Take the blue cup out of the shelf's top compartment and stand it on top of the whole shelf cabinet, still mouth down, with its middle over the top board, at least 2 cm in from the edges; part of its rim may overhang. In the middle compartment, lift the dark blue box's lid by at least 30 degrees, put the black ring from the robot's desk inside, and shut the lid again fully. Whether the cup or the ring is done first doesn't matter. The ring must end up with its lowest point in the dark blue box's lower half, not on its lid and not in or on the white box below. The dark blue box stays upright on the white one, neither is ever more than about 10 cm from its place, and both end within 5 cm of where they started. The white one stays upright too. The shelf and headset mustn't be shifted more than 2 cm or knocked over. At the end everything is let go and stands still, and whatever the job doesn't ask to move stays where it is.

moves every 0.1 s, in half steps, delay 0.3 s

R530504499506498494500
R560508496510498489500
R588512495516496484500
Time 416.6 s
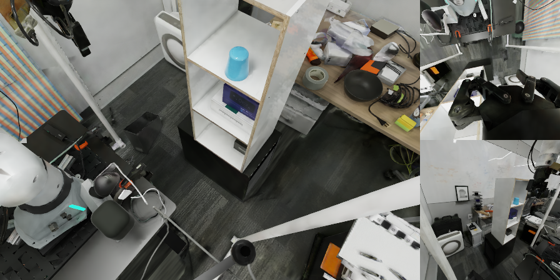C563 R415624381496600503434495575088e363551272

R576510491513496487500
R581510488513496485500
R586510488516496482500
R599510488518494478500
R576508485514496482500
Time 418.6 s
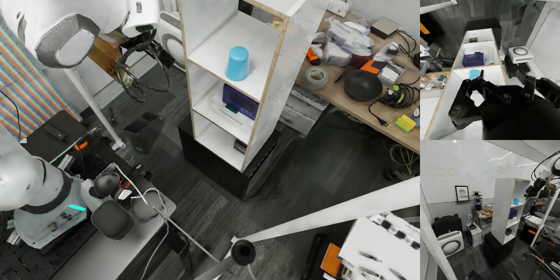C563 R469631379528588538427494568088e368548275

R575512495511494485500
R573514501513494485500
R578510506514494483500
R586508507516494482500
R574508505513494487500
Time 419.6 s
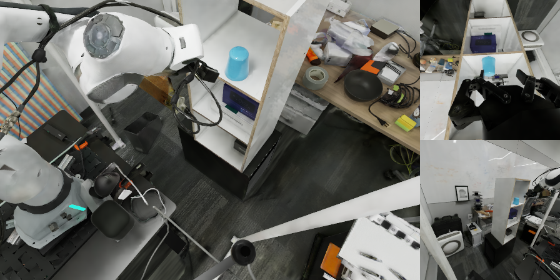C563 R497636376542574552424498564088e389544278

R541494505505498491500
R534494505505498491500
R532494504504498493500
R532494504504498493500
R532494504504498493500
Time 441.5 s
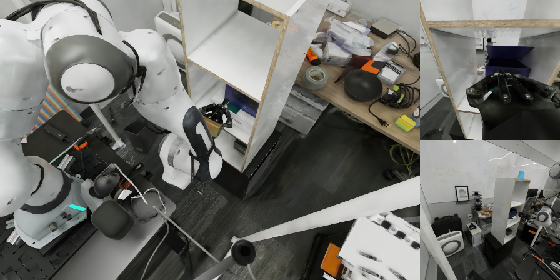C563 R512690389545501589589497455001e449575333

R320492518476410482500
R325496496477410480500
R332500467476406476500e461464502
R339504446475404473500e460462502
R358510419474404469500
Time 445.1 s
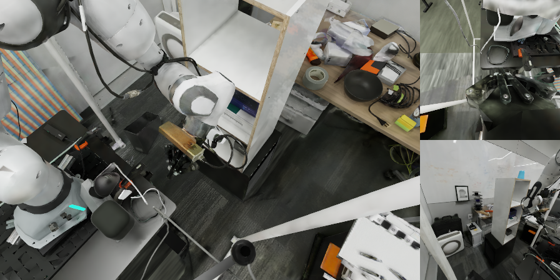C563 R467699318452567443424500565009e427561343

R461536473493522508540
R460536474493522508540
R459536476495520509536
R461534479496518507525
R461534483498516506516
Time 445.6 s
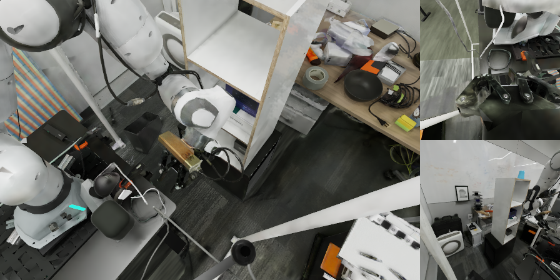C563 R463704312445561443428501570058e430565346

R468528494501512504506
R468526496501510503500
R469526498504510501500
R469524498504508499500
R472520502504508499500
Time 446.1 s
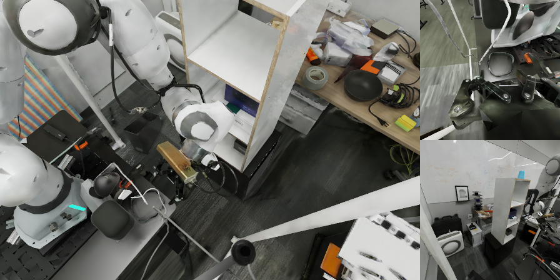C563 R458709306440557444432501574088e434570348

R472518502504508499500
R474518502504508501500
R472518502504508501500
R472520502504508501500
R472520502504508499500
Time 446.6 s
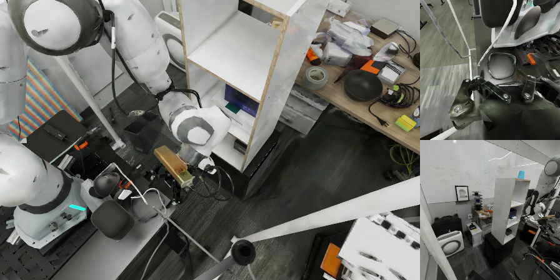C563 R456711304440556443432502574088e434571348

R475518505504510499500
R479514508504510499500
R482510509504510499500
R484508512504508499500
R484508512504508501500
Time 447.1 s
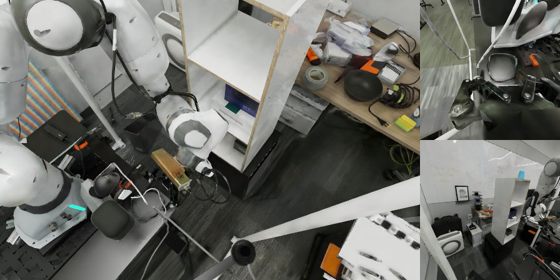C563 R454713302440556443432502574088e435571349

R487506508504506501500
R492504506504506501500
R497500503
hold
R501496504
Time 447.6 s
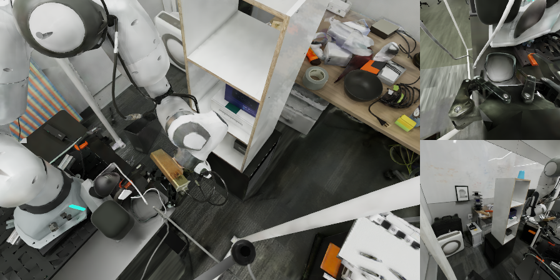C563 R452714303438557446434500575088e435571348

R501496504
R501496504
R501496504
R501496503
hold
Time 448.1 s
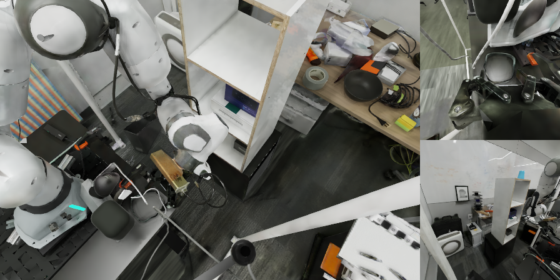C563 R452714303437557447436500576088e436571347

hold
hold
hold
R497498497
R497498497
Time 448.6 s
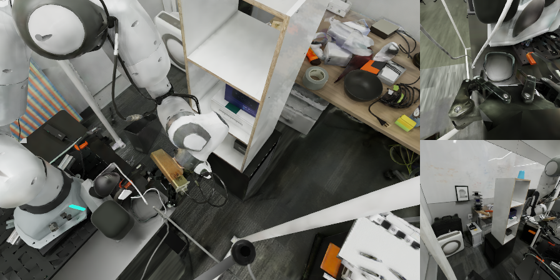C563 R452714304437558448436500576088e436571347

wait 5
R500498500498498499460
R500498500498498499460
R500498500498498499460
R501500498498498499460
R501500498498498499460
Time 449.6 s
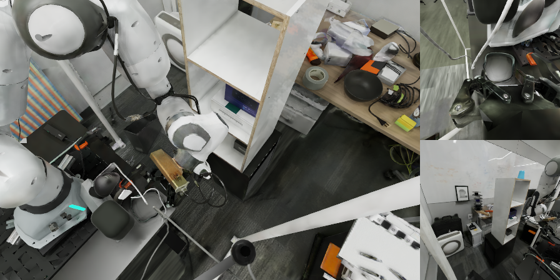C563 R452714304437557448436499577080e436571347

R501500498498500499460
hold
hold
hold
hold
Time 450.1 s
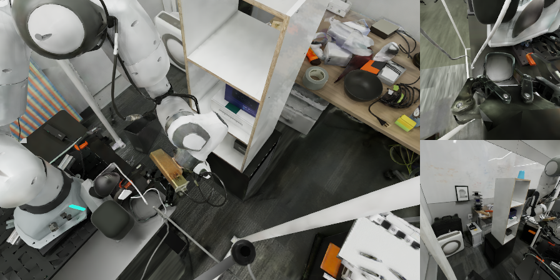C563 R451714304437557447435500576076e435571347

R509490505
R515482511
R533470528
R552460542
R568448556503498499490
R578440563503496499490
R580424570506492496490
R581414574506490494490
R581402581507488490490
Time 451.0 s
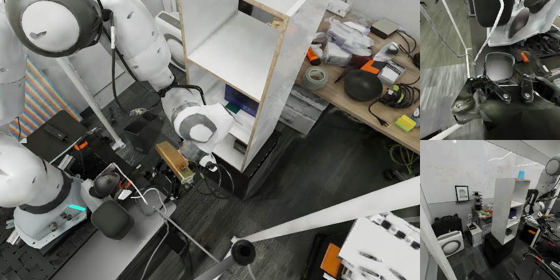C563 R457709309438558447435500576076e434569347

R579396582509486490490
R557422558507490492490
R533454534504494495490
R516482509
R507498498
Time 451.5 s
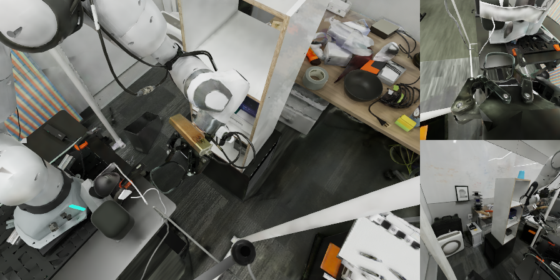C563 R471693323444563446430500572076e429563344

R506502496
R505502497
R505502497
R504504499
R504504499
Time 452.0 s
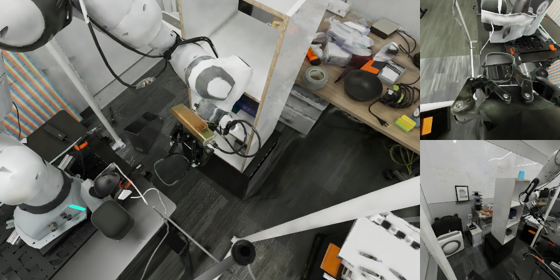C563 R474689326447565446429500571076e427561342

R506504502
R506502502
R506500502
R503500503
hold
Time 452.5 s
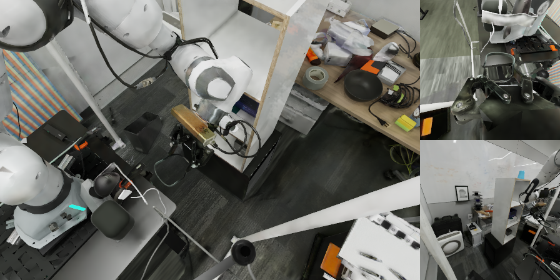C563 R474689325446564445429501570076e427561343

hold
hold
hold
hold
hold
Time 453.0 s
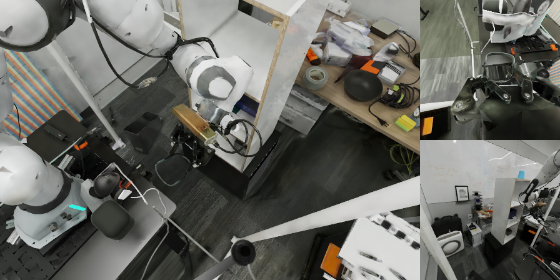C563 R475689326447564445429501570076e428562343

hold
R460492527524506518490
R421486555547512536490
R398482583569520547490
R393478598583524548490
R402476607591526542490
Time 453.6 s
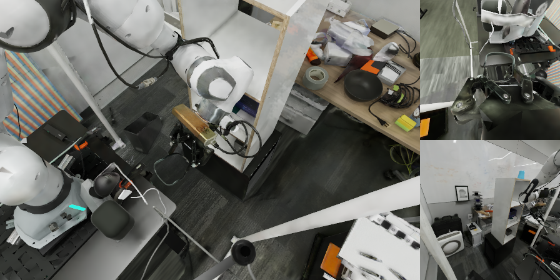C563 R472689327443564448430495571076e428562342

R409476612594528535490
R425476616597530525490
R438476621598534517490
R461474622597536506490
R476474618595540499490
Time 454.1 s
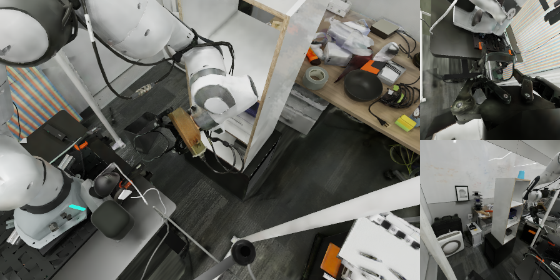C563 R456687346420559490449442564076e431560336

R502472612592542488490
R518472607590546481490
R543472596583550470490
R558476586579554463490
R578480569570558453490
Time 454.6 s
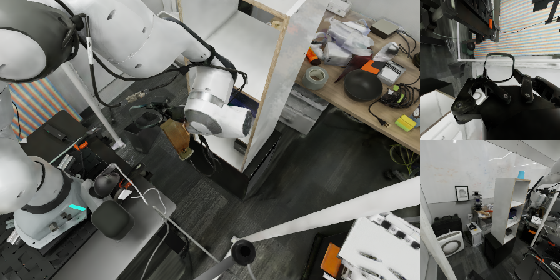C563 R452684370421545542464411527076e434559329

R591486557563560447490
R604492536553564439490
R613496520544566436490e503490465
R623502498532570433490
R628506480524570432490
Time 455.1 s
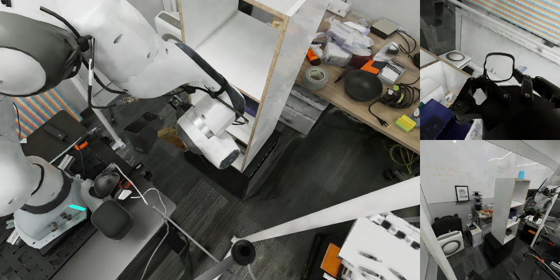C563 R467679387451527583447415496076e437559325

R630512456515572429490
R630516441506574430490
R627524419495574431490
R623530405488576433490
R579532425486554453490
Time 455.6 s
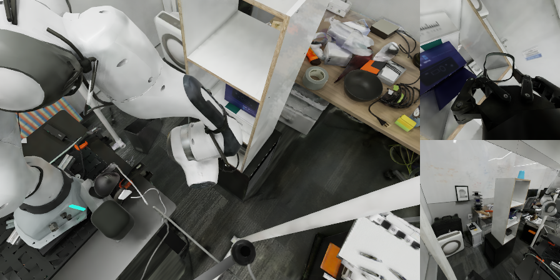C563 R493676388501513599417445508075e439559320

R535530450485532474490
R502526475489514488490
R492520487491508495490
R489520488492506498490
R489520488492506499490
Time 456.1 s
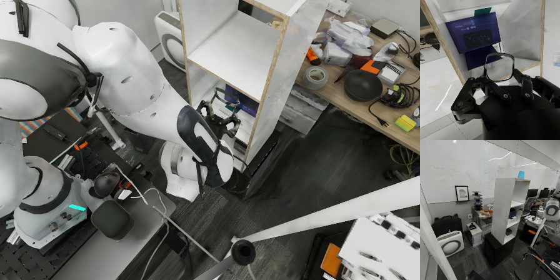C563 R513677377538508592412473539075e441561318

R489518488494506500490
R492514491494504500490
R495508496
hold
hold
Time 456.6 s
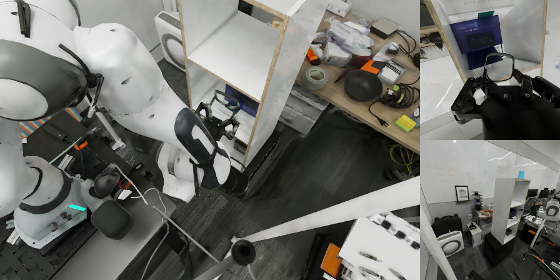C563 R512679376541509591413475542075e441561318

R501496503
R501494504
R501494504
R501494503
R502496501
hold
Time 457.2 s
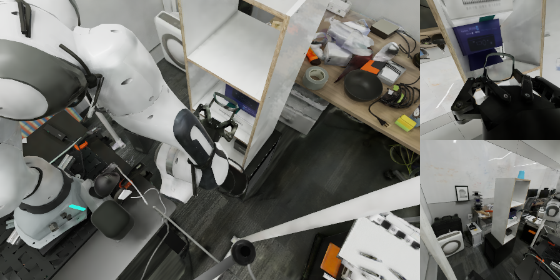C563 R512680375541510590413476543075e441561318

hold
hold
hold
hold
hold
hold
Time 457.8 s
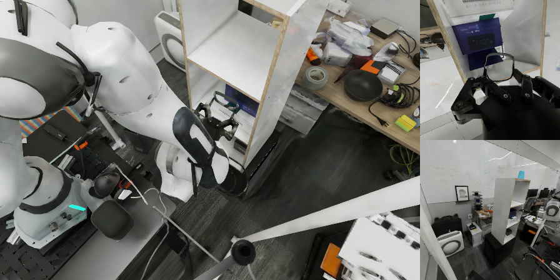C563 R512679375541511590413477543075e441560318

R515500526503502497490
R533498548504506493490
R534500551504504493490
R542506566503504490490
R550514573500504487490
R545518556500504487490e523536547
R547528557495502490490e520538555
